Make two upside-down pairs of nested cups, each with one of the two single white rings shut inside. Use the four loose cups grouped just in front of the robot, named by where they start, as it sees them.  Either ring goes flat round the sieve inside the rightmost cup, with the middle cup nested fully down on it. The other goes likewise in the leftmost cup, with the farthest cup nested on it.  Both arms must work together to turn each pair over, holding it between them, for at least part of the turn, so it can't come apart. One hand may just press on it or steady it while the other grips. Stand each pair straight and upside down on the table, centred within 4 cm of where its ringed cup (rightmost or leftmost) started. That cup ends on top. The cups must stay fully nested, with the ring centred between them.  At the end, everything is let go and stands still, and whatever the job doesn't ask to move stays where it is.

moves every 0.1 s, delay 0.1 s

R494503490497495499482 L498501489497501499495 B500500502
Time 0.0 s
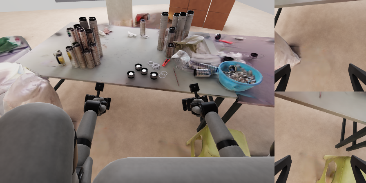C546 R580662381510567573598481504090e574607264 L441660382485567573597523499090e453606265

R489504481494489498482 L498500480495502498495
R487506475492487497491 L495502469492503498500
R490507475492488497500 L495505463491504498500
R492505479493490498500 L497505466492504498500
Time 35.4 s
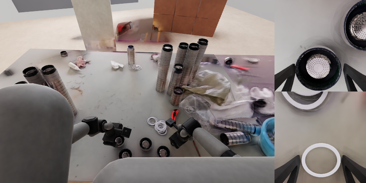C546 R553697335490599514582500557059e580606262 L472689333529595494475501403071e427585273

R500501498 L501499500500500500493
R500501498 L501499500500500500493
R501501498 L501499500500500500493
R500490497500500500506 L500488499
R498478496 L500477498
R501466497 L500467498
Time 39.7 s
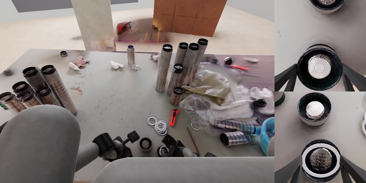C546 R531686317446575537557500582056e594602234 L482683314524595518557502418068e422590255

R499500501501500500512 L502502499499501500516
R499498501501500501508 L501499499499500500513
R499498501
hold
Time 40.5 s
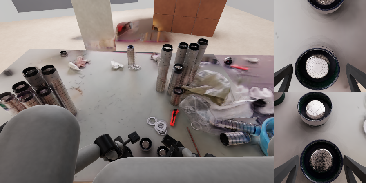C546 R531686317445575538557500582067e594602234 L484684314526594520556501417082e423591254

R502485500 L494518497509500486500
R504487499 L494521491508500487500
R505495498 L501518494509500485500
R504499499 L502516496509500485500
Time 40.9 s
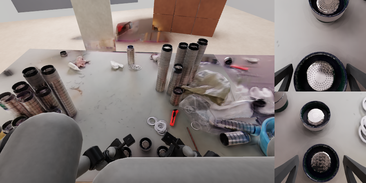C546 R530681317445574538557500583067e596600233 L484689315544584532557501418082e422591249

R504501499 L500511496505500492469
R504502499 L502504497501500497469
R503502499 L504498501500501499481
R503501499 L503498501500501499484
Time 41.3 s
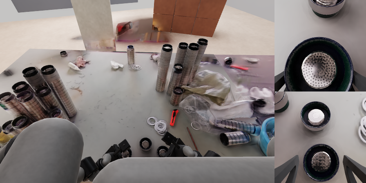C546 R530680317445574538557500582067e596600233 L482693313551578536557501418068e423593245

R503501499 L502498502501500499484
L501498502501500499484
R501491505504498505519 L502487501
R501483509509497510519 L502475501
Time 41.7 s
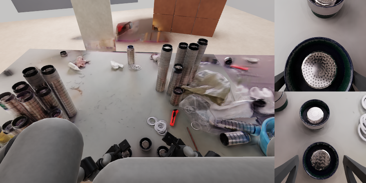C546 R531680317445574539557500582071e596600233 L483693313552577536557500418068e422592245

R501476512512495512511 L503466506499500498490
R499476509511494513500 L499467508497499497490
R498475509511495514500 L504466514494499491490
R499474512512495514500 L510467516492499487490
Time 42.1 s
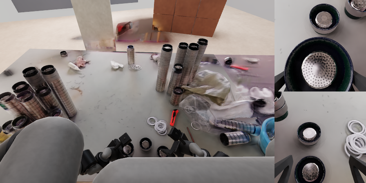C546 R531670323432556547554495584085e598598232 L486680316557575534557494418068e418587247

R499473512513495514500 L511469521491498485490
R501472514513495513500 L514467522491498484490
R499470515513495514500 L514469521491498484490
R499469516514495514500 L514470521491497484490
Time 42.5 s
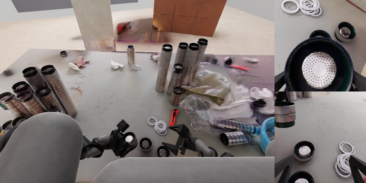C546 R532660328420534550550490586085e598599232 L491668323571565527556471422068e416584251

R500469517514495513500 L514470521491497484490
R500469517514495513500 L513470521491498485490
R499468516514495514500 L513470522491498485490
R498469516514495514500 L514468523491497484490
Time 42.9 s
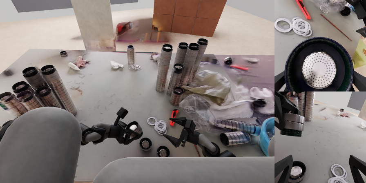C546 R532648333413509549547483587085e594603236 L497656330583551521549449429068e417584255

R497469515514495514500 L515468522491497483490
R497469516515495514500 L515469521491498483490
R493470514515495514500 L515468521491498484490
R491472513514495514500 L514467522491497484490
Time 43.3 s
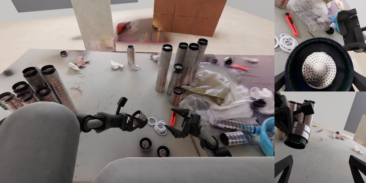C546 R533637339412483544546476585085e587607245 L503644338592533519538430439068e420587260

R485472512514495513500 L515466523491497483490
R481472513513495511500 L515468522491498483490
R479477511511496509500 L513472519492498485490
R481483508508497507500 L510476516494498488490
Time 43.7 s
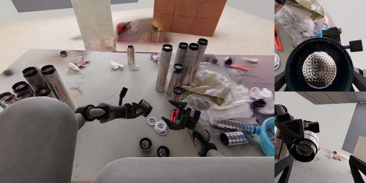C546 R529628344414462534547470583085e578610255 L509633346597515519522416450068e425590265

R483489504506498505500 L507481512495499491490
R485491502505498503500 L506485509496499493490
R491493501503498502500 L505487509497499494490
R495496500 L503490508498499495490
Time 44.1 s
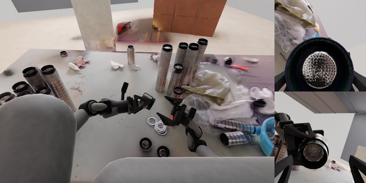C546 R524624346416454531547468582085e572611260 L512626350598504520513411456068e428592268

R496498499 L502492507498499496490
R496499498 L502492506498499496490
R496498498 L502492506498500497490
R496498498 L502493506498500497490
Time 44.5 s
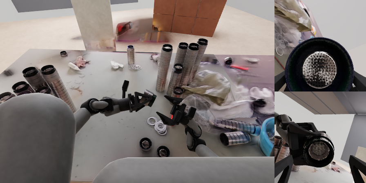C546 R524624347417454530547468582085e572611260 L514623352598500521509409459068e430592269

R497498499 L501493506498499497490e505504501
R498499500 L500495503
L500498501
L500502499
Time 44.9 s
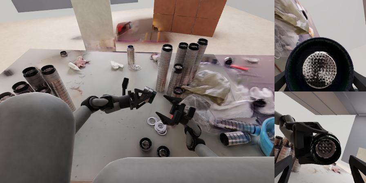C546 R523624346416454529546467582085e571611261 L514621354598497522507409460068e431593270

hold
hold
hold
hold
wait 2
